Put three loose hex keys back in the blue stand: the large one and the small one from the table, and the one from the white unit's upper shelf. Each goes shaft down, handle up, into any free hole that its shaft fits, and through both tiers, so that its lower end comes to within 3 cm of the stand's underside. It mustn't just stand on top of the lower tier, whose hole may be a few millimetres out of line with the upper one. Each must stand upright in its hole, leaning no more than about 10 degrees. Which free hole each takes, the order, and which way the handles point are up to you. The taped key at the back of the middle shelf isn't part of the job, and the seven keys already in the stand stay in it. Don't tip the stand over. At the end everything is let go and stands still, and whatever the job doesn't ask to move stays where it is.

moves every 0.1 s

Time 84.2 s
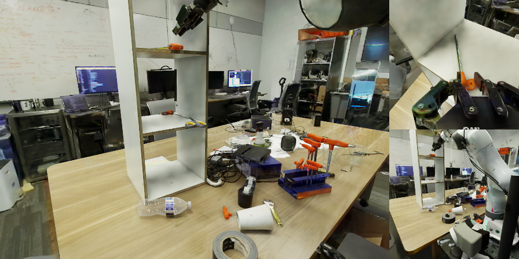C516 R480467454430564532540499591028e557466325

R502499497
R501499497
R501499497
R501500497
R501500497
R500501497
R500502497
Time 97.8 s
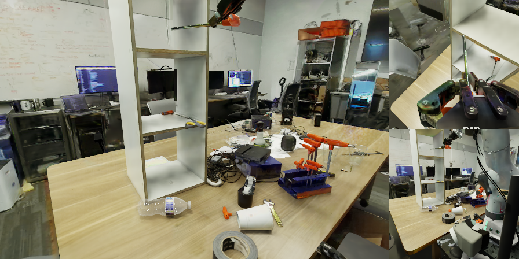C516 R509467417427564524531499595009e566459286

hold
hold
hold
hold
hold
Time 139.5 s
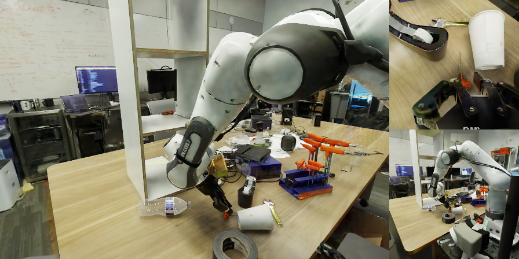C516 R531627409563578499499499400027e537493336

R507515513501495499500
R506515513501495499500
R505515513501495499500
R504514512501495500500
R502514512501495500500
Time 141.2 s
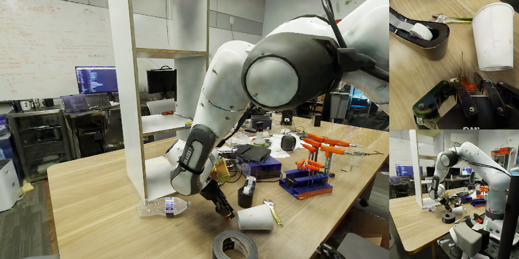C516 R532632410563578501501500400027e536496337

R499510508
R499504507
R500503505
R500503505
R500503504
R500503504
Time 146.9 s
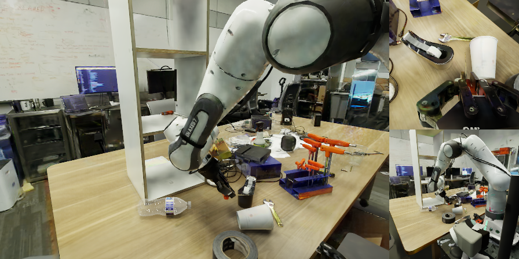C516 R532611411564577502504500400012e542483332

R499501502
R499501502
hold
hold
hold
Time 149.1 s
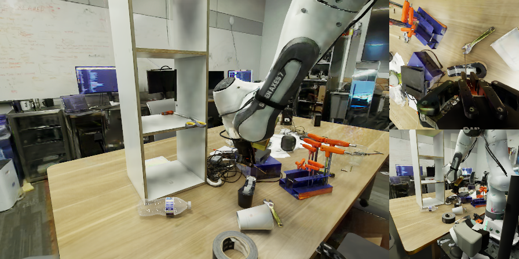C516 R553585422539587532446549432012e574456321

R524490489512518522490
R523492489512519522490
R522493490511519522490
R522494490510519522490
R522495492510519521490
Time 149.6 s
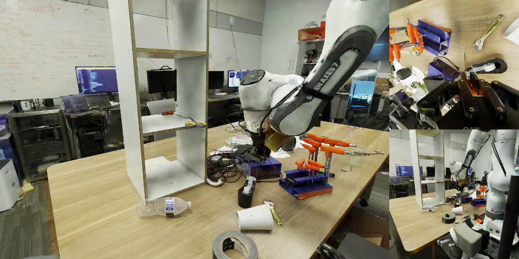C516 R565579425533585541424550459012e593452320

R524496493509520520490
R525497494509520520490
R525497495508521519490
R525498496508522518490
R525498497508522516490
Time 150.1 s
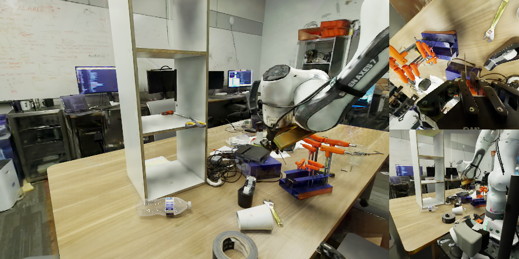C516 R579575429531583545409540490011e606451319

R525499497508523514490
R526500498507523512490
R527500498507524511490
R527500500507524509490
R528499503508525507490
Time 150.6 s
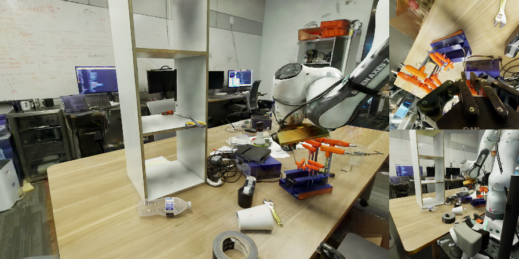C516 R592573432536582544407529523011e610451317

R527500505508525505490
R527502507508526503490
R527506509508526501490
R527509510508526500490
R526515511508527499490
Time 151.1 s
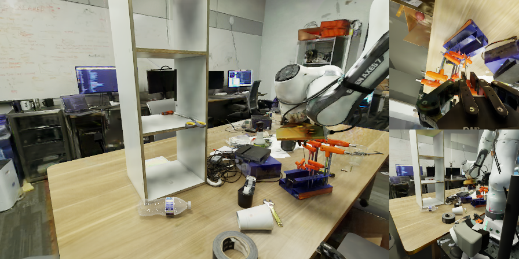C516 R605571436548578540419522554011e604452320

R525519512509527498490
R520525513510527496490
R515530514511526495490
R508535514512525494490
R504539514513524493490
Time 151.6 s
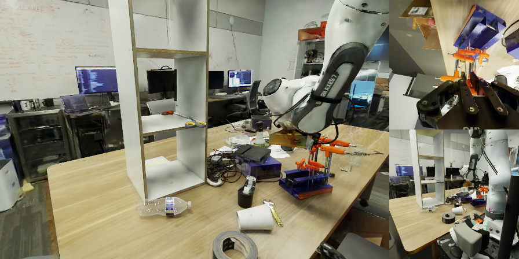C516 R613577439564570530443517580011e582457329

R502542514514523492490
R502542514514522491490
R502532511510516493490
R503528509510515493490
R503523506510514494490
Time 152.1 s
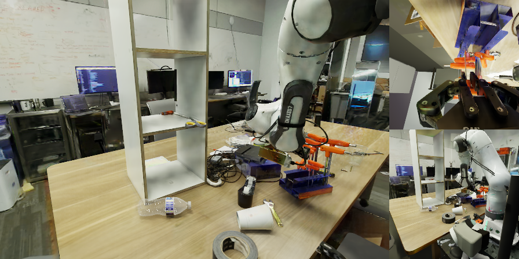C516 R613588443577559524464510593011e560471339

R502520503510514495490
R501515501508510497490
R501514500507509497490
R501512499506508497490
R500512497506509498490
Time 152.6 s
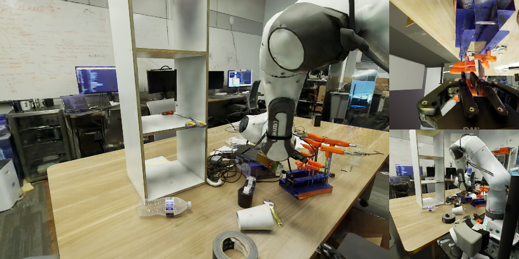C516 R614593444583552520474503597011e552480343

R500513497506509498490
R500513497506508498490
R500513498506508497490
R500510498505507498490
R500507498503505500490
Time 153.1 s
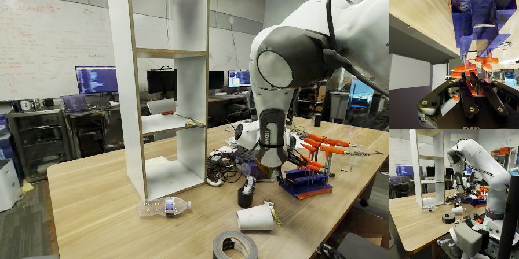C516 R614597444587547518481498598011e548486345

R500505497502504501490
R500503496501503502490
R500502496501503502490
R500502495501503502490
R500501496
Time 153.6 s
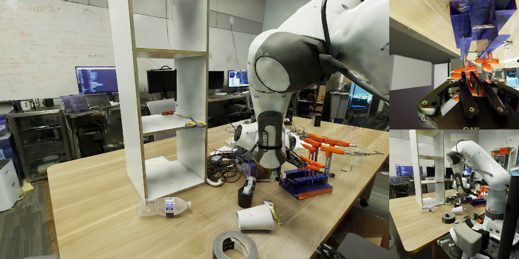C516 R614597444587547517483497598011e547487345

R500501497
R499500498
hold
hold
R499502500501500501490
R498504500503501502490
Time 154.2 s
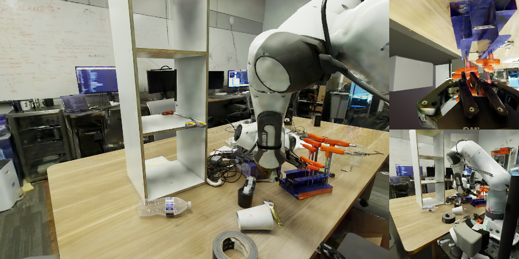C516 R614598444587547516484496599011e547487345

R498505500502500502490
R498506501
R498507501
R499507501
R499508501
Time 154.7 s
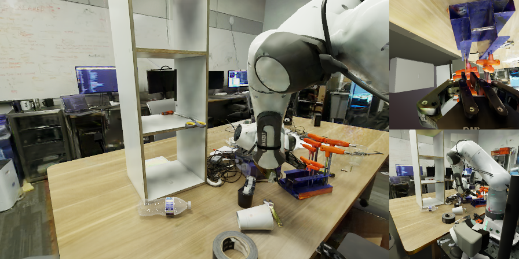C516 R614598443587548516485495599011e547487345

R500508502
R500508502
R500508503
R500508503
R500509503
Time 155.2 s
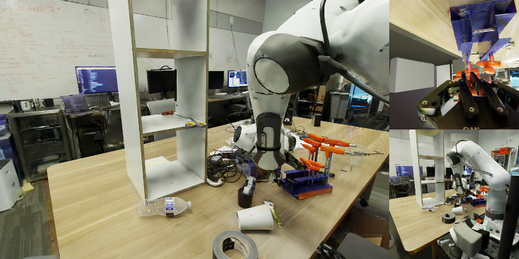C516 R614599443587547515485495599011e547488345

R500508504
R500508504
R500507505
R500507505
R500506505
R500506505
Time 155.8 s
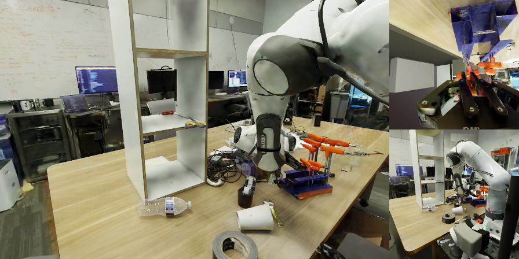C516 R614600443587548515485495599011e547489346

R500505505
R500504503
R500503502
R500503501
R499503501
R499503501
R500499501
R500495500
R499496501
R499496501
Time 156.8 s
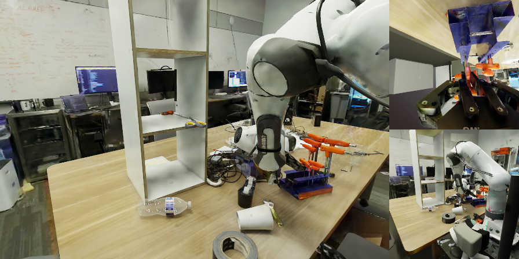C516 R614601444586548516485494599011e547489346

R499497501
R499498501
R499499500
R499500500
R500500501
hold
R501500500
R501500499
R502500499
R502500499
R502500500
R503500501
R503500501
R503501501
R503501500
R504501499
R504500498
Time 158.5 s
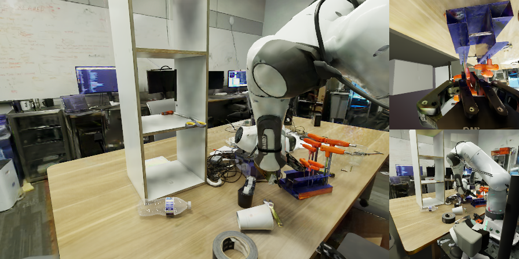C516 R614602445586549517484494599011e547490347

R503498498
R502496498
R502496499
R502495499
R503495498
R503495498
R503495498
R503496498
R503496498
R503497498
R502497498
R502497498
R502497498
R502497498
R502498498
R502498498
R502498498
R501498498
R501498498
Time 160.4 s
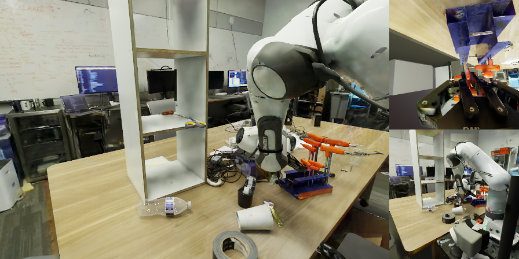C516 R615602445586549517484494599011e547490347

R500499498
R500499498
R499500497
R498501496
R499503497500501501490
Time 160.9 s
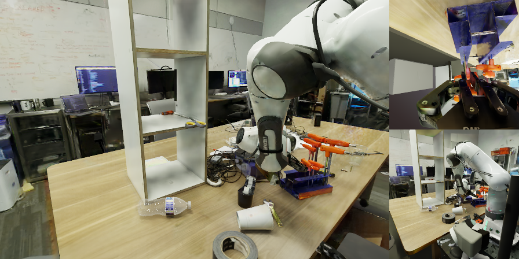C516 R616602445586548517484494599011e547490347

R499505499499501502490
R500508499498501503490
R501510500497500505490
R501513500497500506490
R501515501496500508490
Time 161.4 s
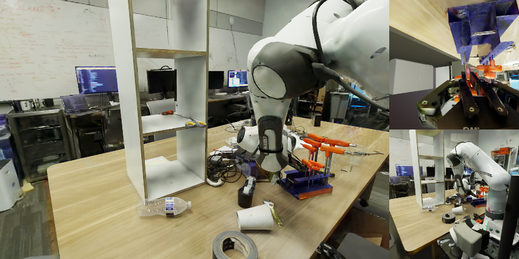C516 R617602444585550515485496599011e547490347

R501517501496500509490
R500519501496500510490
R497516501497500509490
R495513501498500507490
R493510501499500506490
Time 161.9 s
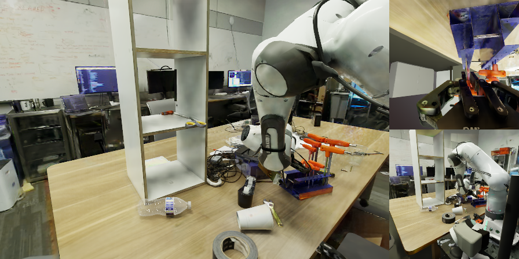C516 R619605445583554513485498599011e549490350

R492509501499500505490
R492509501499500505490
R492509501499500505490
R493508501500500505490
R494505502500500504490
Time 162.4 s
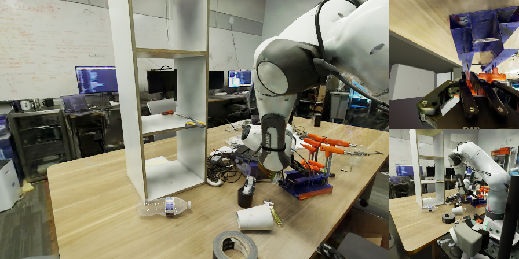C516 R618607444582556512486498599011e551489350

R494503502
R495501502
R495500502
R495500502
R495500501
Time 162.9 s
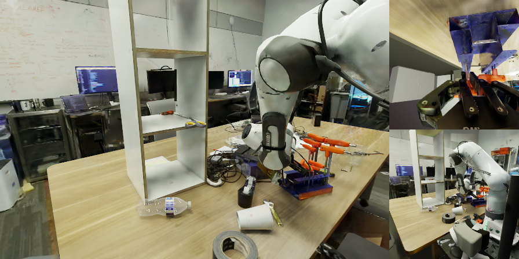C516 R617607445580558512486498599011e552488351

R497500501
hold
hold
hold
R501501499499498502490
R503502497498497504490
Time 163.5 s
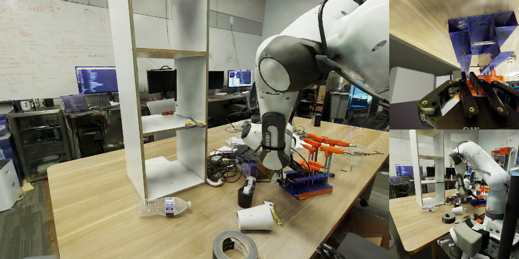C516 R616607445580559513485498599010e552488351

R505504497496497504490
R506506496495498504490
R507507496495500503490
R507509496496501503490
R507509496497501502490
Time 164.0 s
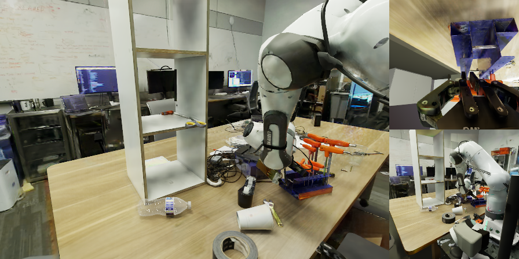C516 R616609445577563513483501598010e553487352

R506509497
R506507497
R506507497
R506507498
R506507497
R506507498
R506507498
R506507498
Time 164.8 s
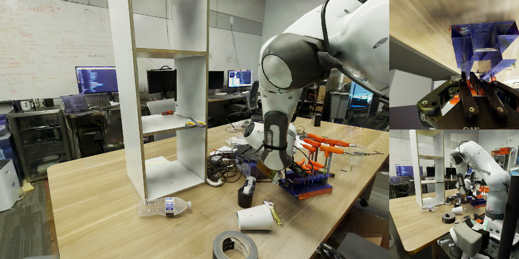C516 R616611445576564512483502598010e554487352

R506506498
R506506498
R506504498
R506503498
R506501499
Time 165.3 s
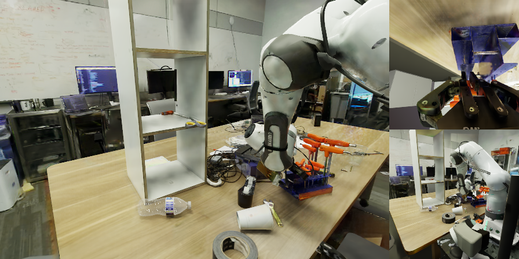C516 R617612444576564512483502598010e554488353

R505500499
R504499499
R504498500
R503497500
R503497500
R503497500
R503497500
